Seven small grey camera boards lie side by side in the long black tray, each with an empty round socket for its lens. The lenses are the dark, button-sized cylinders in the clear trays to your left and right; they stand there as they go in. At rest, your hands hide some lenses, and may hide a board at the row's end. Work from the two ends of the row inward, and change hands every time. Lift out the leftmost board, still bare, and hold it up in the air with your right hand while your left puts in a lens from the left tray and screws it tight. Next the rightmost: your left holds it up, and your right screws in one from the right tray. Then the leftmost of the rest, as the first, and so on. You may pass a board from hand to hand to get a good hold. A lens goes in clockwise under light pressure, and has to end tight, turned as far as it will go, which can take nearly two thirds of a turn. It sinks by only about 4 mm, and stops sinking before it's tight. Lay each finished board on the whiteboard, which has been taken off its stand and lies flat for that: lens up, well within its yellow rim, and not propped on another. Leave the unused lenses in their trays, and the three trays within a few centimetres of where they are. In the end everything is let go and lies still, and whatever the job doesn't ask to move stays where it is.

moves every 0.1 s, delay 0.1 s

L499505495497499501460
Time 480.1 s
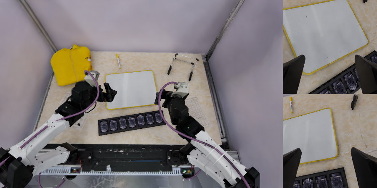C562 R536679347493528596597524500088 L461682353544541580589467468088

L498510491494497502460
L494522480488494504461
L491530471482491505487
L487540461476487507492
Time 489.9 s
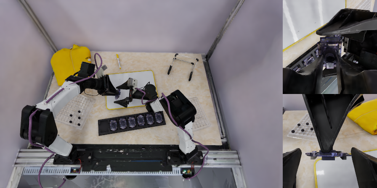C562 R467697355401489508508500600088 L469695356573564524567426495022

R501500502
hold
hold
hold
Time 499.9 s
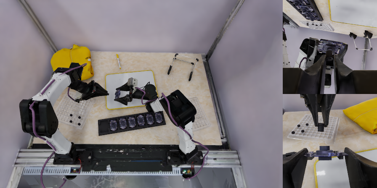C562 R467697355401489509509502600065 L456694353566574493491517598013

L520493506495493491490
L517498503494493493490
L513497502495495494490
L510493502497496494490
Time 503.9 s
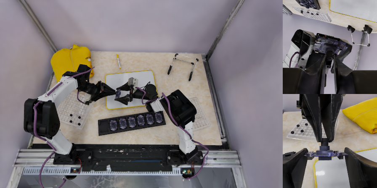C562 R468697356401489510510501600065 L466694355574568495485524596013

L500502499
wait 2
L500501500503504500490
L500501500508508500490
L500501501516516499490
L501501503523523499490
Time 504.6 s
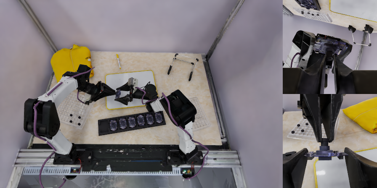C562 R467697355401489509509502600065 L466695354573568495488521597013

R500499502 L502501505533532497490
R500499502 L502501506539538496490
L503500506547545495490
L503500506551549495490
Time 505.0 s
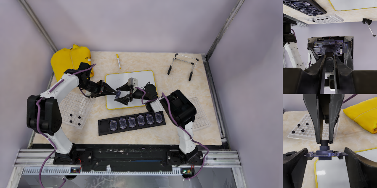C562 R467697355401489509509502600065 L466695355573568494515492599013

L503499505555553495490
L504498504556554495490
L505498503557555494490
L506498502557556494490
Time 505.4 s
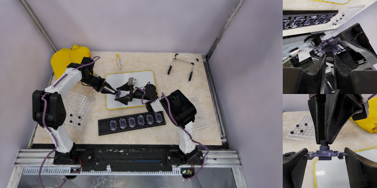C562 R467697356401489511510502599065 L467694356573568494554449567013

L506499501558556494490
L507499500558557494490
R500502499 L507500499559558494490
L508500500559558495490
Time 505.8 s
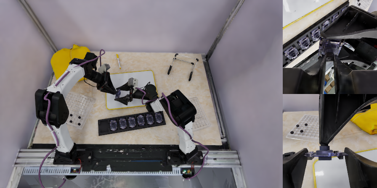C562 R467696356401489510510500600065 L468693356572569493569428503013

L508500499560559494490
L507498499561559494490
R499496501 L507494498562559494490
R499495502 L506494497562559494490
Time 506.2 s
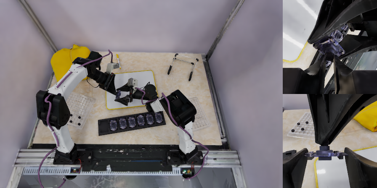C562 R467698355401490509509502600065 L468694355572569491550441437013

R500496502 L505495496562559494490
R500497503 L505495496561559493490
R500497503 L505496497561559493490
R501497504 L505497497560559494490
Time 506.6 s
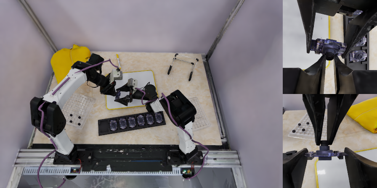C562 R467697354401490508508501600065 L468694353571571493505486401013

R501498504 L505498498557556494490
R501498504 L505498498553553495490
R500498504 L505498498544545496490
R500498503 L505498498537538496490
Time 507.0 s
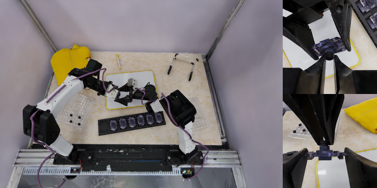C562 R467697354401489508508502600065 L468694352571571495459535416013

R500498503 L505498499524526497490
R500499503 L506498499515518497490
R500499502 L506498499509512497490
L505498497505508497490
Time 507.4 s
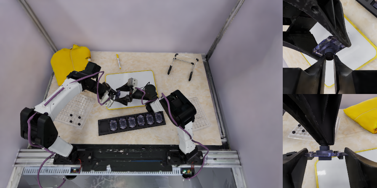C562 R467697355401489509509502600065 L468694353570571496443552437013

L505499497503506497490
L505499496502505497490
L505499496501505498490
L504499496499503498490
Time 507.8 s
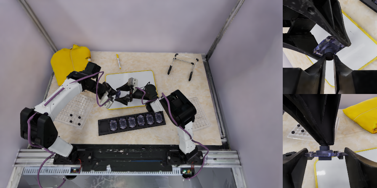C562 R467697355401489510509502600065 L468694353570571496441555441013

L504499496499502498490
L504499496498502498490
L504499496498502498490
L504499496498502498490
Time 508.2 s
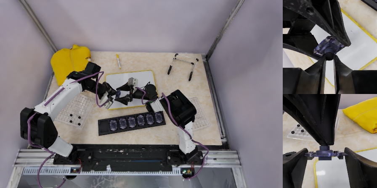C562 R467697355401489510510502600065 L468694353570571496440556443013

L503499496498501498490
R500500500501500500524 L503499496498501498490
R500500500501500500524 L503499496498501498490
R500500500501500500523 L503499496498501498490
R501504497 L497502504
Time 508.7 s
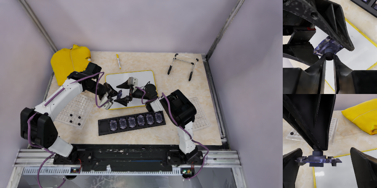C562 R467696356401488510510501600086 L470693351572569492440557444013

R501505497 L494503505499497503490
R501505497 L494503505499496503490
R501505497 L494503505499496503490
R501505498 L494503505499496503490
R501505498 L495503505499497503490
R505505497 L494501504499497503490
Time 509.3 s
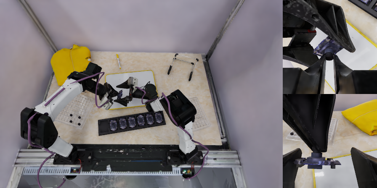C562 R467696356401488510510500600088 L470693351573568492440558445013

R509505497 L494500504499497502490
R516505497 L492496504499496502490
R522503496 L490491506500496502490
R529502497499500499500 L489488508500495502490
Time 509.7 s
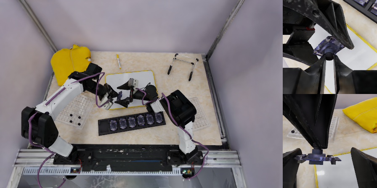C562 R469698355401489510510501599088 L470694350572569490440554442013

R534500497 L488486508500495501490
R536497492496504496500 L490492509501495504490
R535493486493507493500 L492496512503495507490
R537492481487513487500 L494505518506495515490
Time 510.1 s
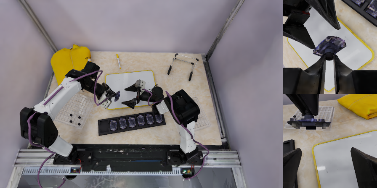C562 R479703355402494517517506598088 L467693350571569489441550437013

R539497483483520482500 L494514523509494522490
R546512484475527475460 L493524527511493530490
R552527483468533470460 L492530529512492535490
R560541481461537466461 L489530535515490538490
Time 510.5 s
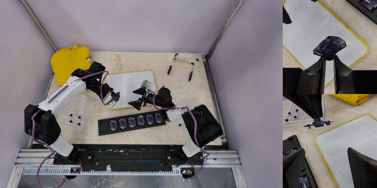C562 R491696350407509536537513592063 L467698351557581490434538435013

R565550475456539463487 L487530539516489539490
R567556470454540463491 L485528539517489537490
R568551469454540463500 L485526540517490535490
R565542470459539467500 L485523535514492529490
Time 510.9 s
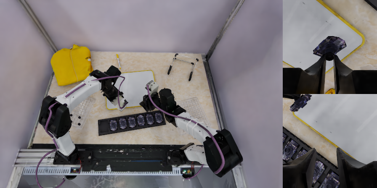C562 R508705346435550557573522565037 L466711355525597496427516433013

R563535470463537470500 L487520532513494524490
R554531471469532475500 L490516526510496517490
R545529474473528479500 L492513521508498512490
R531522479480520486500 L495511518507499508490
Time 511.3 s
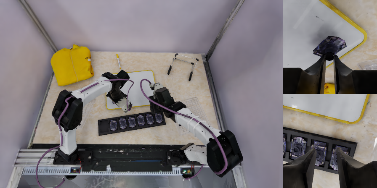C562 R524714340472581552594512531036 L464721358503600498428501431013

R519514484487514492500 L497510517506500506490
R509504491493509497500 L499507517506500505490
R503500495496506500500 L500504517507501504490
R501499497497504501500 L501500517508501503490
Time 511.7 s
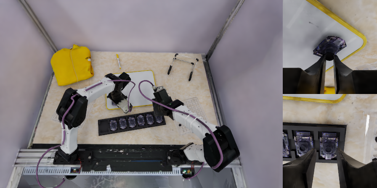C562 R531719336487589544598505519036 L462726358498600496429496430013

R499498497497503501500 L500500516507501502490
R499498497497503501500 L500500516507501502490
R499498497497503501500 L500500516507501502490
R498498498498503502500 L500500516507501502490
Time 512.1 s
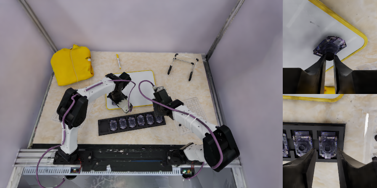C562 R531720336488590543598504517036 L462726358498600496429496430013

R498498499 L500500516507501502490
R499499499 L501500515507501502490
L501500512505501501490
R498499500 L501499508504501500490
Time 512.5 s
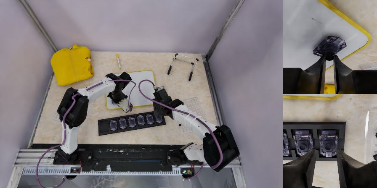C562 R531719335489590542599505515036 L462726361496600500429497430013

R498499500 L501499504
R498499501 L501499501
L500498498
L498499497
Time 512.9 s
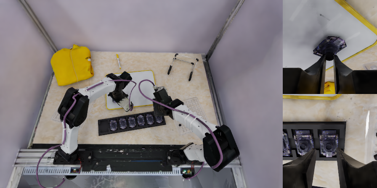C562 R531719335489590542599506515036 L463726363497600504429500430013

L498499496
L498499496
L498499496
L498499496
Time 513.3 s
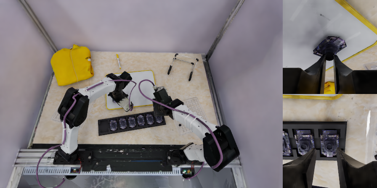C562 R530719335488590542599506515036 L463726363497600504428500430013

L498499497
L498499496
R500503500499499499500 L498499497
R501506499498499498500 L498499497
R502513497496499497500 L498499497
R503519494494500495500 L499499497
R504523493493500495500 L499499497
R504525492492500494500 L499499498
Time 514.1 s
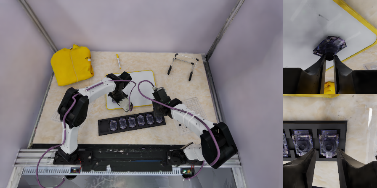C562 R531722334490592538599505515036 L463726363497600503428500430013

R504522493494500495500 L499499498
R504519493495500495500
R503512495497500497500
R503508495498500498500
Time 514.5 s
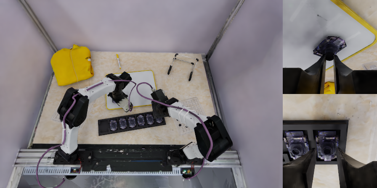C562 R531728333493594532599502515036 L463726363496600503428499430013

R503506495
R503506495
R503506495
R503506495
R503506495
R503506495
R503505495
R502503496
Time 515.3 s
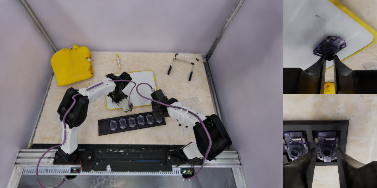C562 R532729333494595531599502515036 L462726362496600502428499430013

R501501499
L502499501
L502499501
hold
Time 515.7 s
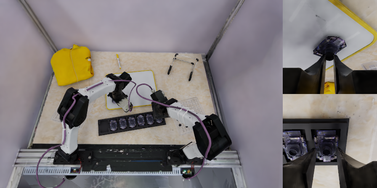C562 R532729332494595531599501515036 L462726362496600502428499430013

R501500500500500499464 L501499501500500500528
R500500500500500500464 L501499501500500500528
R500500500500500500478 L501499501500500500525
R500500499500500500479 L501499503
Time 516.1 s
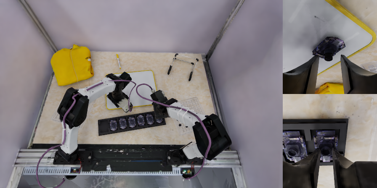C562 R532729332495595531599500515022 L462726362496600501428498430039

R500500500500500500479 L501499504
R500500500500500500479 L501499504
L502499504
L502499504
L501499503
R499495501501500501490 L500496503502500500500
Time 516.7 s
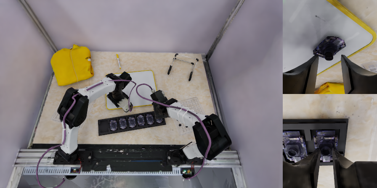C562 R532729332495595531599500515022 L463726362496600502428498430039

R499491502503500502490 L500493502502500499500
R498482504506500504490 L501485503504500498500
R496473506510500506490 L501476504506500497500
R495464508513500508490 L502468504508499495500
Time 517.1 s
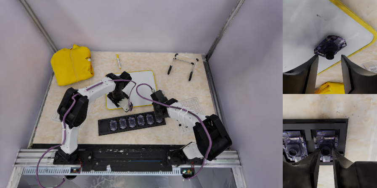C562 R532728333494594533599501515022 L463725362497600502428499430039

R495461509514500508490 L502464504508499493500
R496465508512500508490 L504468503507494489540
R497470506510500507490 L506474501505490485540
R491474509505500509490 L511482498502484477535
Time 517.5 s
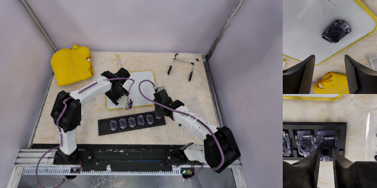C562 R530718335487588545599507515022 L464715364504599510429510430065

R485475512501500512490 L512488496500480471509
R472471521496500518490 L515490496498476463506
R461464529493499525490 L520488497496473456500
R452460535489499531490 L527483499494473449500
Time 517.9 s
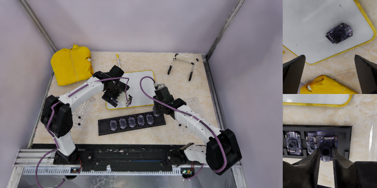C562 R526713339479587545598516515022 L465710361525596513448525418087

R446458534487497535490 L531479500493474444500
R443457532485496537490 L535476501491478440500
R441455529485496538490 L537473501489482438500
R446457525485496536490 L538469502489488438500
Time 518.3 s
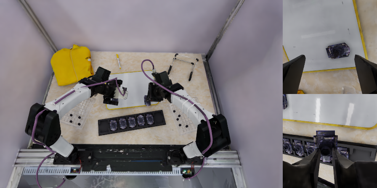C562 R513704351456582536589544510022 L469707359562577518487533406087

R451458521487496533490 L538465502489493439500
R463463515490496527490 L536462500490499443500
R473468511494497521490 L533458499491503447500
R483473507498497515490 L529459498493507453500
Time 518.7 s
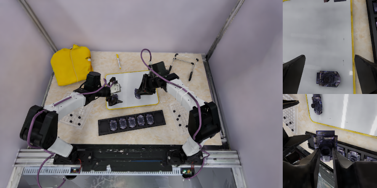C562 R500698358436572525575566503022 L477704358589540521515517403087

R490476506500498511490 L525467496493509459500
R493479506502498509490 L519474493493510466500
R495481507503498508490 L515476491495510471500
R496483507503498507490 L510478491498509478500
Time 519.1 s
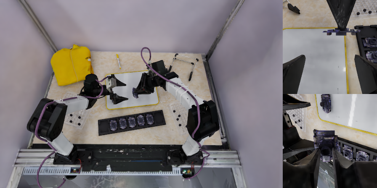C562 R497696358432569523571570501022 L484697359598509515515502401087

R496483507503498506490 L505481491500507484500
R497485507503499505490 L501486492501505490500
R497490504503499504490 L499492493502503493500
R498496501 L498499495501501496500
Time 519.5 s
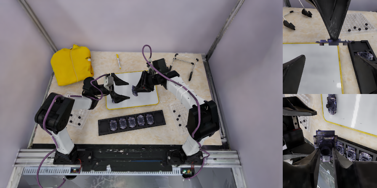C562 R497692360428566523568573503022 L487692358599494509509498400087

L498503497
L498506498
R501502498 L498507498
R501502498 L498506499
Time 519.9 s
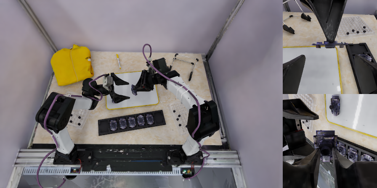C562 R496691360427564524567575504022 L487691357599492508508499400087

R501502498 L498503500
R502502498
R502502498
R501502498
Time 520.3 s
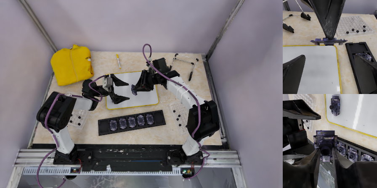C562 R496691360427564524567575504022 L486692357599491508508499400087

R501501499
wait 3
L506501500
L512500501
L522500502499500499500
L531499505
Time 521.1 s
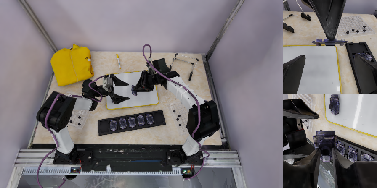C562 R496692360427564523567574504022 L487692357599491508508498400087

L533497507499499498500
L529492510500498498500
L518491511501496498500
L511491510501496498500
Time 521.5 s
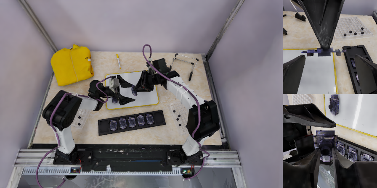C562 R496692360427564524567574504022 L495694356599491506506496400087

L507492509501497498500
L506492507
L506492506
L506491506
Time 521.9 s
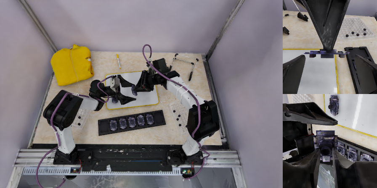C562 R496692360427564524567574504022 L495694357599491508508495400087

L506491505
L504495503
L502498501
hold
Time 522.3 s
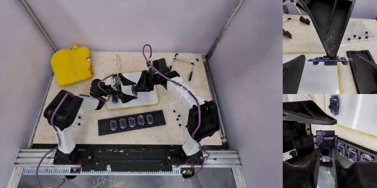C562 R496691360427564524567574504022 L497692358599489509509497400087

hold
hold
L500501500500500501460
L500500500500500501460
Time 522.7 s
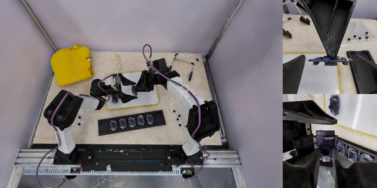C562 R496691360427564524567574504022 L497692358599489509509497400081

L500500500500500501460
L499500501501500500460
L499500501501500500460
L499500500501500500460
